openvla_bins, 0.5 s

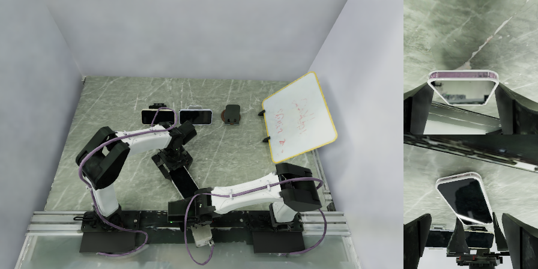R -35 242 893, -14 27 95, -95 25 -21, 87. L -96 154 982, -6 52 85, 81 -48 34, 76. Camera 965, 5 -52 -85

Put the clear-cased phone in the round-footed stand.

127 128 130 128 128 128 255 140 125 117 153 130 158 103
